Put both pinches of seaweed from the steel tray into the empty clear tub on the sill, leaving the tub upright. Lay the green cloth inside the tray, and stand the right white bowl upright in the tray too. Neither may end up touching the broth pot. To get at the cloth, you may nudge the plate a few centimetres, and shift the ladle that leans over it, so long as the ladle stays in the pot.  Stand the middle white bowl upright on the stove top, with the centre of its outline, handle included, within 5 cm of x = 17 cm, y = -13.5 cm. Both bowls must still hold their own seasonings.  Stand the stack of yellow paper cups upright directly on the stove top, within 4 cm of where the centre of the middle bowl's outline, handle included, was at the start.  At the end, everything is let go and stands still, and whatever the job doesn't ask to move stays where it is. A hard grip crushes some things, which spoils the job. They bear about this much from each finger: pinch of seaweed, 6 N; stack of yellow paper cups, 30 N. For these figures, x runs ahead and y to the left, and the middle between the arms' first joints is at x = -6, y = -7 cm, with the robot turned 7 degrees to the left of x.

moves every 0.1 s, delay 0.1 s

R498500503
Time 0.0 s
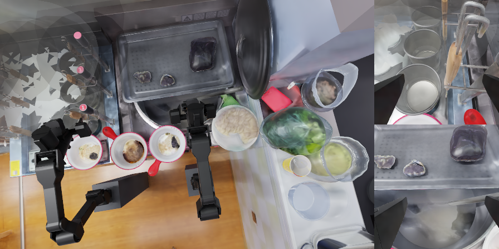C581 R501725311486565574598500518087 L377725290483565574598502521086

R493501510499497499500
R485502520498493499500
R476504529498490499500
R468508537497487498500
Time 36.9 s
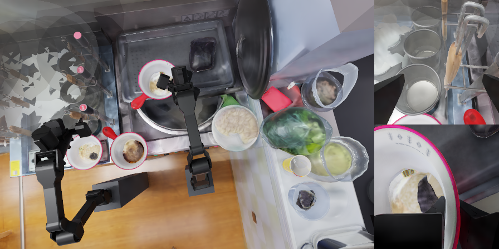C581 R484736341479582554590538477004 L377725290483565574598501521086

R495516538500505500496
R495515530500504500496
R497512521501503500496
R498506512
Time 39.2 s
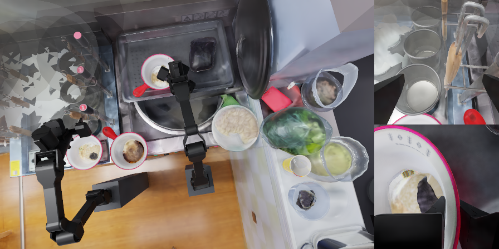C581 R481758356483581556588538472008 L377725290483565574598501521086

R501494495500500500540
R503489490500500500526
R507475481500500499508
R508467474500499498505
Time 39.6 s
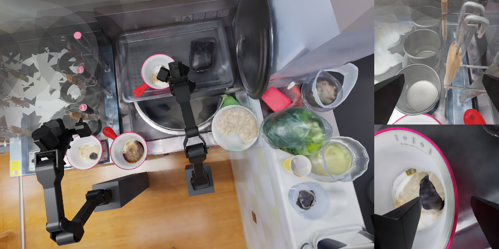C581 R482754354483581556588539472058 L377725290483565574598501521086

R510466469499495494500
R510468468499492491500
R507477475499492491500
R505484482499495493500
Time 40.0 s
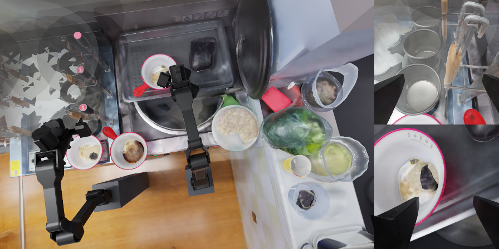C581 R485741342485582554592532478060 L377725290483565574598501521086

R503493492499498496500
R502498498
hold
hold
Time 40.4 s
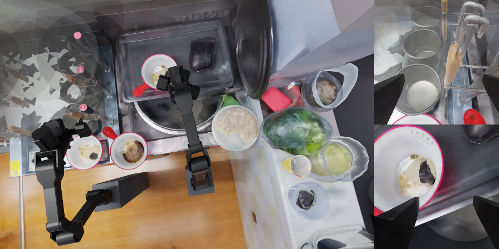C581 R485737339486583554594527482060 L377725290483565574598501521086

R486507488496494501500
R453522455488481503500
R420538410478466504500
R412545372471457504500
R450527415481473503500
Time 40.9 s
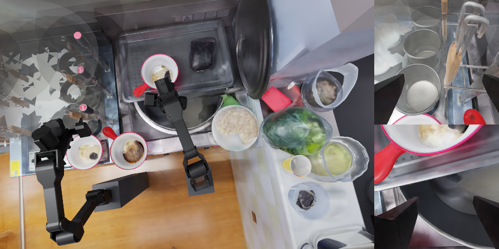C581 R464747314470591528595530506060 L377725290483565574598501521086

R468522414482475502500
R475522402480473501500
R480519411482476501500
R496507461491491500500
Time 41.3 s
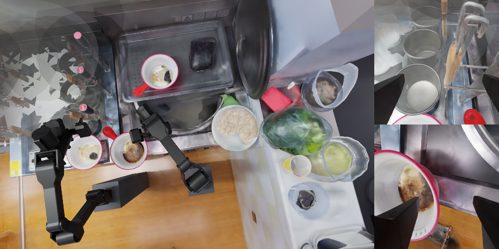C581 R449756271463592484585540534060 L377725290483565574598501521086

R500500494
hold
hold
hold
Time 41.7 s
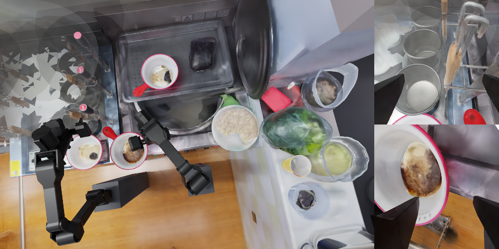C581 R450756270463591483585540534060 L377725290483565574598501521086

R496509501
R486530499
R480547495
R484541494
R493519497
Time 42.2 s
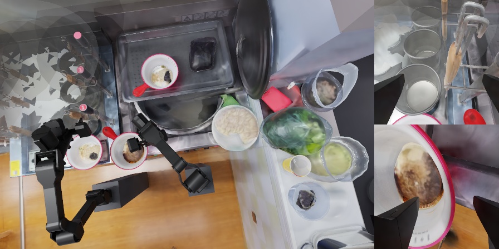C581 R444768269463591483585540534060 L377725290483565574598501521086

R498503500
hold
hold
hold
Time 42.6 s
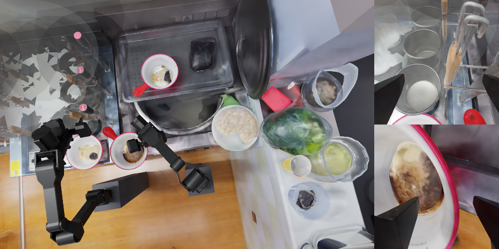C581 R444771268464592483585540533060 L377725290483565574598501521086

R500500500500500500460
R501500501500500500460
R500500500500500500460
R500500500500500500477
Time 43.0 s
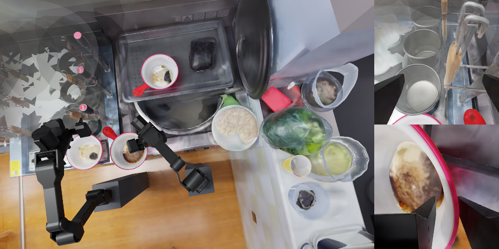C581 R444771268464592483585540533014 L377725290483565574598501521086

R500500500500500500495
R500500500500500500495
R500500500500500500495
R500490500
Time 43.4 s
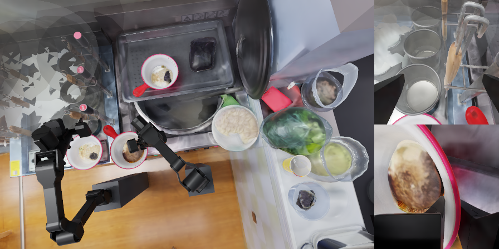C581 R444771268464592483585540533005 L377725290483565574598501521086

R500479500
R499473500
R499472500
R499483500
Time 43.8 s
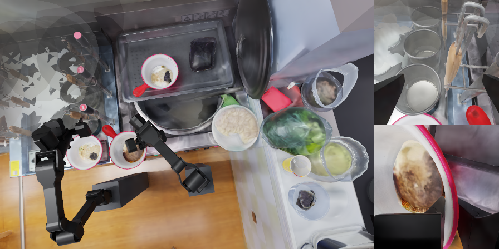C581 R444764268465592483586539533005 L377725290483565574598501521086

R499493500
hold
hold
R503500502
R513501508501499500496
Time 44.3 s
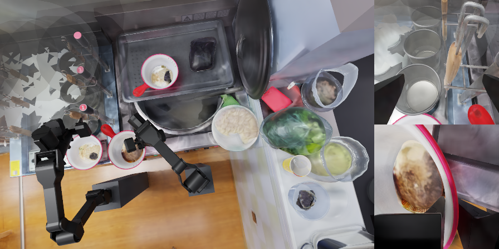C581 R444761268464592483586539533005 L377725290483565574598501521086

R527503515501499499496
R539503519501498499496
R549504520501498498496
R555505517501498499495
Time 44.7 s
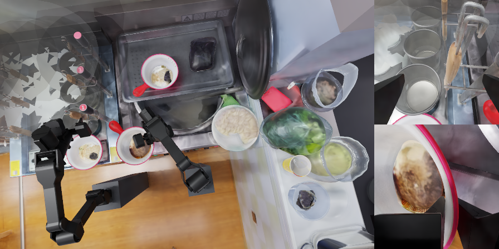C581 R456762275465592483586538535005 L377725290483565574598501521086

R558504512500497499495
R557504507499497500496
R553503501499497501496
R547503497499498502496
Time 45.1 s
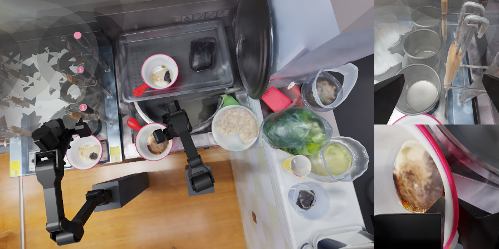C581 R481764279465592481584539538005 L377725290483565574598501521086

R538501495
R528500494500499502496
R516500496
R506500498
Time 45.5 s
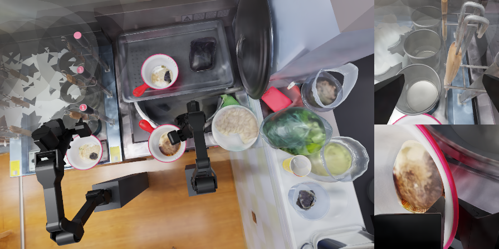C581 R492764278463591481582542539005 L377725290483565574598501521086

hold
hold
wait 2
R500508500
R500523500
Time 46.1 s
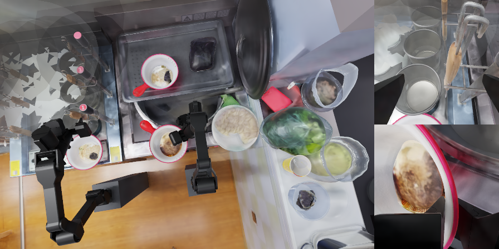C581 R493764277463591481582542540005 L377725290483565574598501521086

R500526499
R500515500
R500504500
hold
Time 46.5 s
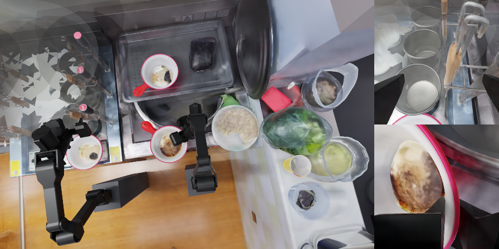C581 R493771277462590480582543539005 L377725290483565574598501521086

hold
hold
hold
R501500499499500500540
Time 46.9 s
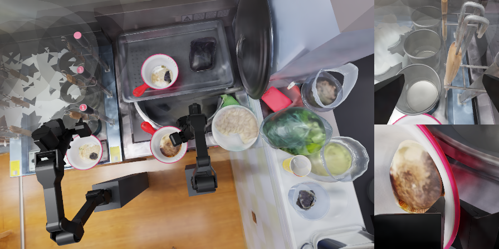C581 R493771277462591481581542540005 L377725290483565574598501521086

R501499500500500500540
R503494501500500500540
R505488503500500500540
R509477505500500500533
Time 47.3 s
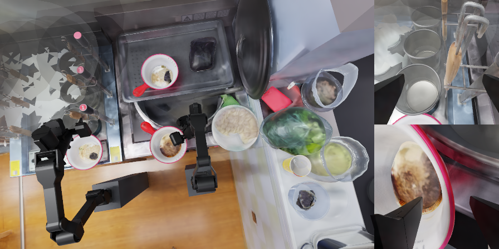C581 R493770277462590481582543539058 L377725290483565574598501521086

R512471505500500500521
R510475505
R508482503
R504490501
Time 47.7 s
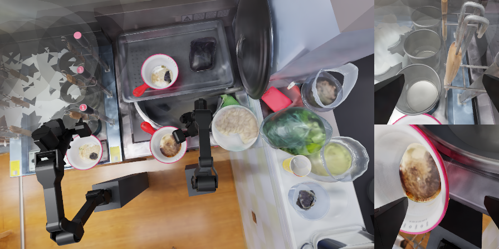C581 R497760279461590481582543539085 L377725290483565574598501521086

R502496501
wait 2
R502500503501501500500
R507502510504506498500
R514504521507513495500
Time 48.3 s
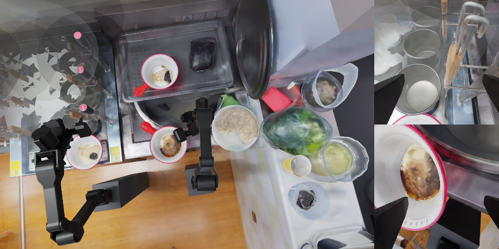C581 R499759281462591483582542538085 L377725290483565574598501521086

R522504532511520492500
R530501540514525491500
R537497546517530491500
R544491550520535492500
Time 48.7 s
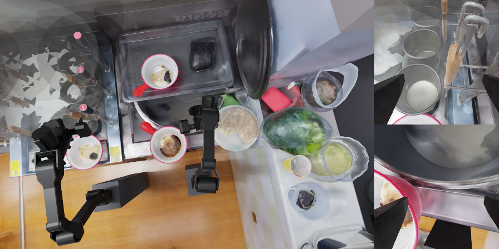C581 R507761294471595507594528518085 L377725290483565574598501521086

R550485550522538493500
R555477547524539495500
R557471541525539497500
R558466534525537499500
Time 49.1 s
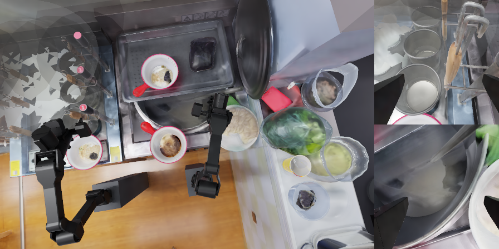C581 R527755314494589545595519474085 L377725290483565574598501521086

R554464526525534500500
R549465518523530501500
R541468512520524502500
R530474507515518502500
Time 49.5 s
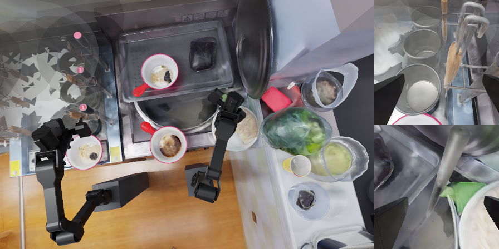C581 R548742324522570568575532443085 L377725290483565574598501521086

R518484503510510501500
R507493501504504500500
R502498499
hold
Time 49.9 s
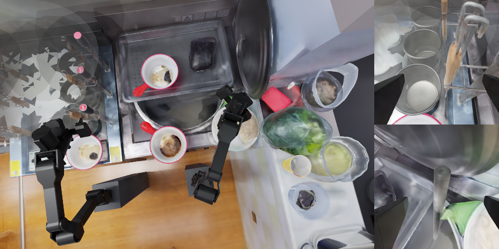C581 R555737326530562572567540437085 L377725290483565574598501521086

hold
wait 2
R504505511
R513520532
R519535548
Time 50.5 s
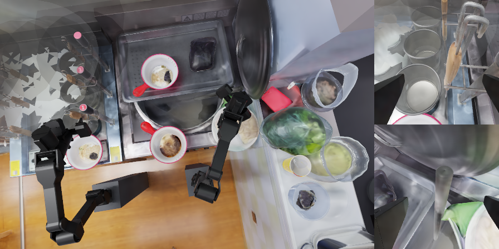C581 R556739329530562572567540437085 L377725290483565574598501521086

R517533541
R508517519
R502504505
hold
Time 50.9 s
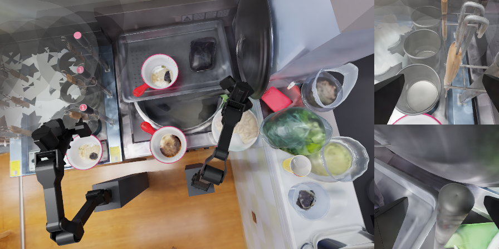C581 R561749341531563572567539437085 L377725290483565574598501521086

hold
hold
hold
R500500500500499499460
R499500500500499500460
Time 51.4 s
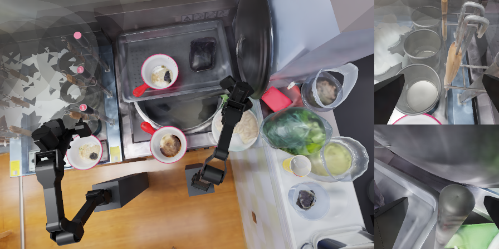C581 R561749341531562572567539437070 L377725290483565574598501521086

R500501500500500500460
R500499500500500500467
R500499500500500500489
R500500500500500500493
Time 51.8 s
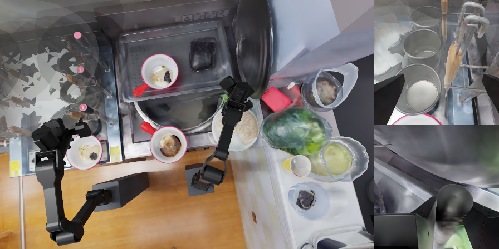C581 R561749341530563572567539437022 L377725290483565574598501521086

R500501500500500500494
R500499500500500500494
R499500500500500500494
R500499500500500500505
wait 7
R498499498
R492497493501499498500
R485492486503497496500
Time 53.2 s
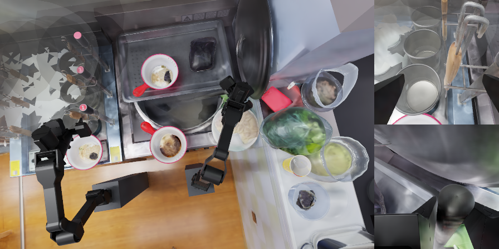C581 R560748341530563572568539437022 L377725290483565574598501521086

R478490479505496496500
R473489472506495495500
R470491466507495494500
R468494462508495493500
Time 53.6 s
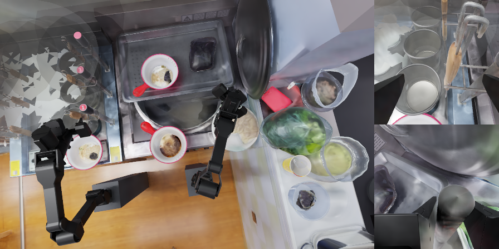C581 R550745331529556578573539444022 L377725290483565574598501521086

R469498459508494493500
R471504457508494493500
R473510458508494493500
R476516461508495494500
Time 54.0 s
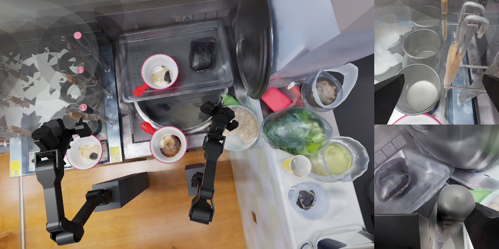C581 R538743315528542586581538456022 L377725290483565574598501521086

R479520465507495495500
R482521470506495496500
R487520476504497496500
R491518483502497497500
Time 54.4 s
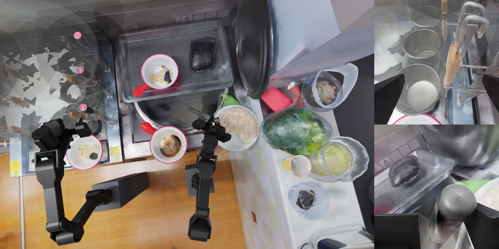C581 R530747302524529593586538466022 L377725290483565574598501521086

R495514490
R498509495
R499506498
R500505499
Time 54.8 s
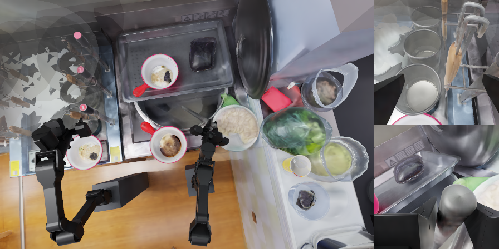C581 R528749298522525594588537469022 L377725290483565574598501521086

R500505499
R500506499
R500505499
R501504500
R500503500
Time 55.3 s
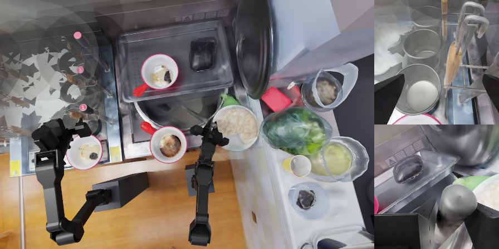C581 R528750298523525594587537469022 L377725290483565574598501521086

R499502500
hold
hold
hold
